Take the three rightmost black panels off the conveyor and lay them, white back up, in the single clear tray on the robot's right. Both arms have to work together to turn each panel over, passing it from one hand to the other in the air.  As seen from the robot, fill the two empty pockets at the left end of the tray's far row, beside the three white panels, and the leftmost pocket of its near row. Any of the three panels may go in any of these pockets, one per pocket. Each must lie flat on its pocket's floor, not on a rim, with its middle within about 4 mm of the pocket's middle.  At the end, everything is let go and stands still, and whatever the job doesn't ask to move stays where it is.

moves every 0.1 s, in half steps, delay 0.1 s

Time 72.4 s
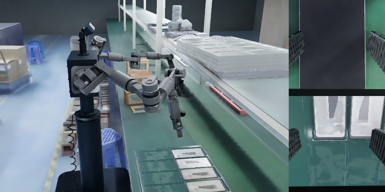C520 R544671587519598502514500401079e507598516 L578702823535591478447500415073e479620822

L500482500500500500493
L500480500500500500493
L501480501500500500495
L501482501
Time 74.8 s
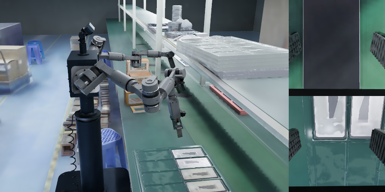C520 R544671587519598502514500401079e507598516 L577698824534591476447497415079e480617821

L510502510507500493500
L507504510507500496500
L501504510
hold
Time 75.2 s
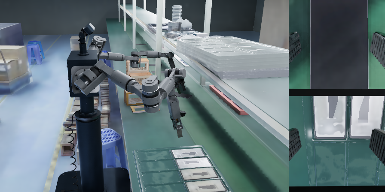C520 R544671587519598502514500401079e507598516 L579699826536591480447503415079e479618823

hold
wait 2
L499510499501500499500
L499518496
L497524500501500499500
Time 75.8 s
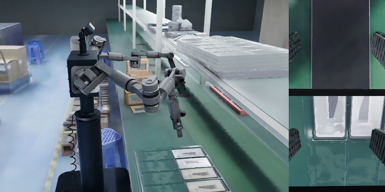C520 R544671587519598502514500401079e507598516 L580700825537591481447504415079e479619823

L499522501
L497518500501500499500
L499512499
L500510503504500499500
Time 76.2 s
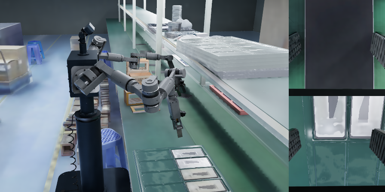C520 R544671587519598502514500401079e507598516 L580703825538591482447505415080e478621823

L501508504
L501506504
L503504506501500499500
L504504507
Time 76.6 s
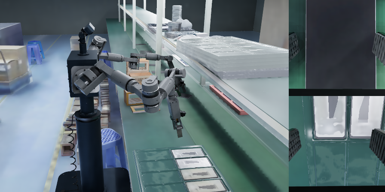C520 R544671587519598502514500401079e507598516 L580704825539591483447506415083e477621823

L503504509
L503502506503502500507
L501502504
L500502503
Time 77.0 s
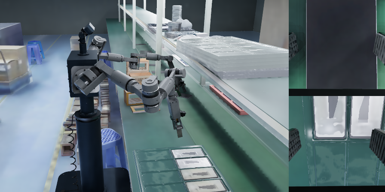C520 R544671587519598502514500401079e507598516 L580704825539591483447507416084e478621823

L500502503
L501504504
L501504504
L501502504
L501502504
L500504503
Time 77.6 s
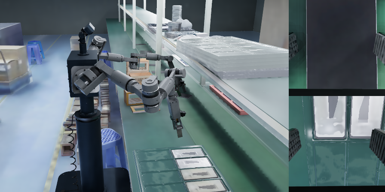C520 R544671587519598502514500401079e507598516 L580704825539591483447507416084e478621822

L500504503
L501502504
L501502504
L501504504
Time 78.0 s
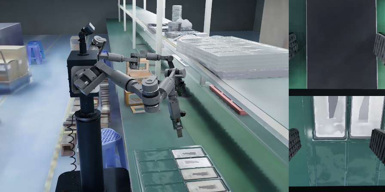C520 R544671587519598502514500401079e507598516 L580704825539591483446507416084e479621821

L500502503491500505500
L499502501483500511500
L502496493487498507500e558466425
L500498480493500504500
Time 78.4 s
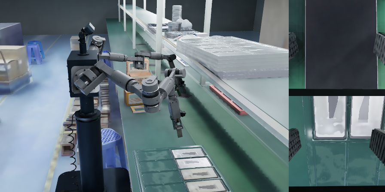C520 R544671587519598502514500401079e507598516 L580705825535591477447499415083e487617811

L496502487
L496502490
L493500490
L490502490
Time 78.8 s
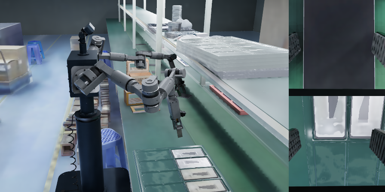C520 R544671587519598502514500401079e507598516 L579704825534591476447498415081e489616809

L492502491
L492502494e441536577
L495500491e424548603
L458530499504502507500e438546577
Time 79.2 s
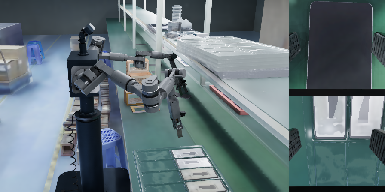C520 R544671587519598502514500401079e507598516 L579704823534591478447499415081e487616811

L489510500
L500500500500500500500
L500500500500500500500
L507494485
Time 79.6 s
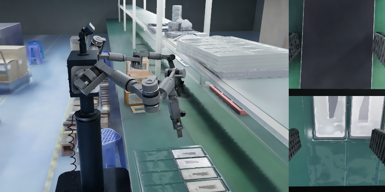C520 R544671587519598502514500401079e507598516 L579704823535591477447499415081e483619817

L496504496
L499502504
hold
hold
